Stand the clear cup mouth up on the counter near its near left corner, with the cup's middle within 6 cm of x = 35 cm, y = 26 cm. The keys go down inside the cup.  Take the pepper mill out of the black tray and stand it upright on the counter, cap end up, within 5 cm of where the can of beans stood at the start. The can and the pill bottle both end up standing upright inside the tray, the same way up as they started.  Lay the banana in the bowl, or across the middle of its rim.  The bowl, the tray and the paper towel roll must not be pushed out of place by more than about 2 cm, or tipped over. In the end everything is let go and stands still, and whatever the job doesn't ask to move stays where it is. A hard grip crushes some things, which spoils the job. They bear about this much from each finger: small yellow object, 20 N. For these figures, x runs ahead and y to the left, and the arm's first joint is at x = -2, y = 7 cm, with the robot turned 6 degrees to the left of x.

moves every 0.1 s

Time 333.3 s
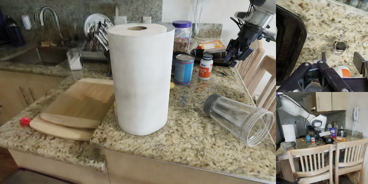C532 R599581434462592497504498400053e644480325

R496507488502525499500
R492516486502520499500
R490524486501514499500
R491525489501508499500
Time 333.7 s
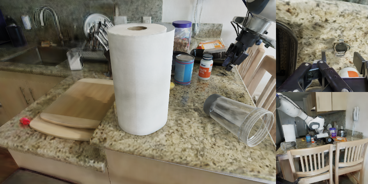C532 R596586433462593503488498401053e643479323

R493524494502506499500
R496517497502504499500
R498510499502504499500
R500505499502503499500
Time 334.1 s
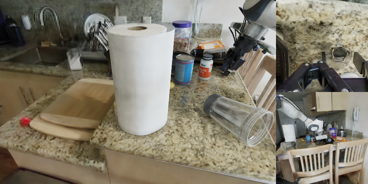C532 R594590432462593504486498401053e642480324

R500503500502503499500
R500502499502503499500
R500502499502503499500
R500502498
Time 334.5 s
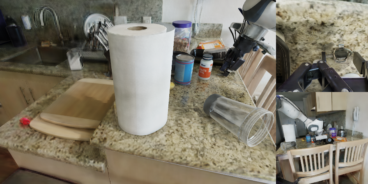C532 R594591432463593505485500401053e642480324

R500501497
R501499497
R502498498
R502497498
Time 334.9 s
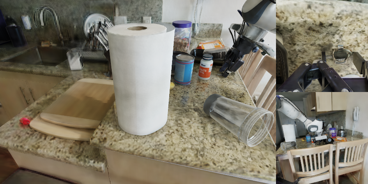C532 R594592432463593506484500401053e642480323

R502497498
R502498499
hold
hold
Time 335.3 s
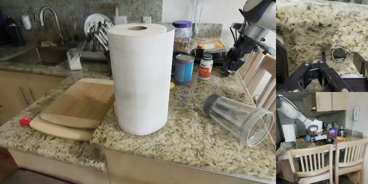C532 R595591432463593507483500401053e642479323

hold
hold
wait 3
R500500500500500500460
R500500500500500500460
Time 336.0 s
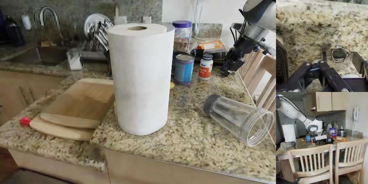C532 R595591432463593506483500401045e642479323

R500500500500499500460
R500500500500499500461
R500501500499499500470
R500501500499499500470
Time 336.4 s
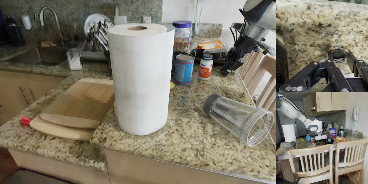C532 R595591432463593507483500401031e642479323

R500501500499499500470
hold
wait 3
R500493501
R500486501
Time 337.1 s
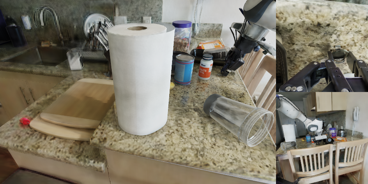C532 R594590431463593505484499401031e642479322

R506465501500502497490
R513445501501504495490
R527428492500509489490
R539418482500514485490
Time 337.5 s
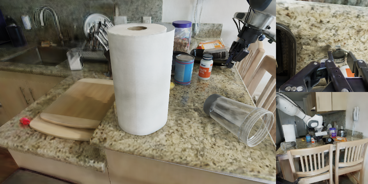C532 R599578431470595505481499402031e645476317

R538424458500517484490
R532433439500519485490
R517455419501519490490
R506472405502517494490
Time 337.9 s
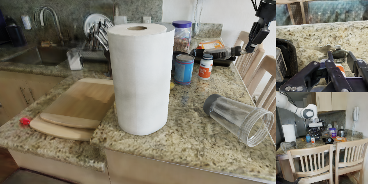C532 R608559417485599507466501406031e652471299

R496488398503515497490
R493496395504514498490
R492499395505514499490
R493500397506514499490
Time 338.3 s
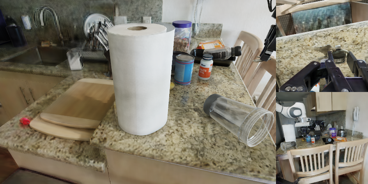C532 R604557387487599507454501411031e661471275

R494500398507514499490
R495499400507514499490
R495499401507514500490
R494499402507514501490
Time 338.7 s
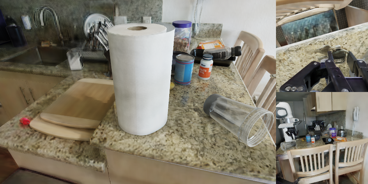C532 R600557358491599511445504417031e672480251

R491502404508515502490
R490504407510516503490
R481515416517518505490
R474525425524520507490
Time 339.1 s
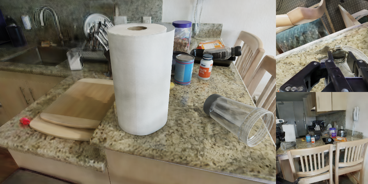C532 R593558328492598518435509425031e685497233

R469535447530520507490
R467541470535519509490
R470537495533517509490
R473532509529514508490
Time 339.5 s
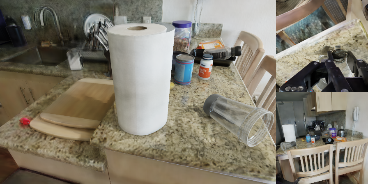C532 R583570314493588548424526441031e693514224

R480521515522510507490e481523477
R483514515515507505490e479516481
R489506514509505505490
R492500513506504504490
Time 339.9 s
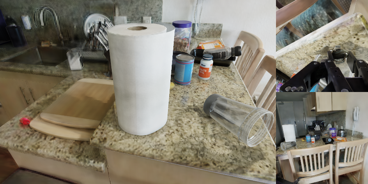C532 R580576315494580559420532450031e690518220

R494497510504503504490
R494496508504502504490
R494496507504502504490
R494496507504502504490
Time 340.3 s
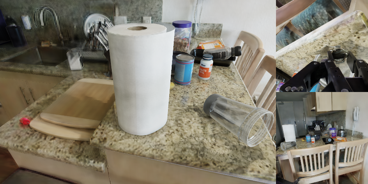C532 R579576316494579560419531451031e689519220

R496497507503501503490
R498498506
R499498504
R500500502
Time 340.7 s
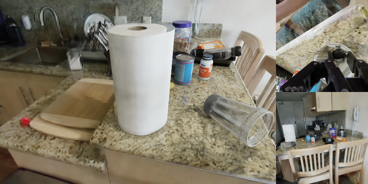C532 R578575317493578562418531452031e688520218

hold
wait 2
R499506505
R497512510
R494519517500501499490
